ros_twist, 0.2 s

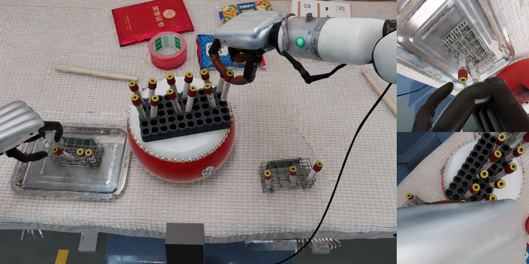R 398 -56 237, -28 35 -90, 71 70 5, 14, tips -12 96 117, -30 111 147, -27 73 82, -42 76 72, -57 80 60. L 320 311 99, -5 -46 -89, 76 -60 26, 29, tips 8 97 123, 28 123 146, 27 80 87, 42 86 73, 58 86 61. Camera -12 -17 722, 51 3 -86, 2 -100 -2

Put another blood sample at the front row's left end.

right_twist: {linear: {x: 0.005, y: -0.008, z: 0.003}, angular: {x: 0.00, y: 0.00, z: -0.03}}
right_gripper: {position: 0.000}
right_thumb: {thumb_x: 0.000, thumb_y: 0.000, thumb_z: 0.000}
right_index: {index_x: 0.000, index_y: 0.000, index_z: 0.000}
right_middle: {middle_x: 0.000, middle_y: 0.000, middle_z: 0.000}
right_ring: {ring_x: 0.000, ring_y: 0.000, ring_z: 0.000}
right_little: {little_x: 0.000, little_y: 0.000, little_z: 0.000}
left_twist: {linear: {x: 0.002, y: 0.002, z: 0.002}, angular: {x: 0.02, y: -0.01, z: 0.00}}
left_gripper: {position: 0.035}
left_thumb: {thumb_x: 0.000, thumb_y: 0.000, thumb_z: 0.000}
left_index: {index_x: 0.000, index_y: 0.000, index_z: 0.000}
left_middle: {middle_x: 0.000, middle_y: 0.000, middle_z: 0.000}
left_ring: {ring_x: 0.000, ring_y: 0.000, ring_z: 0.000}
left_little: {little_x: 0.000, little_y: 0.000, little_z: 0.000}
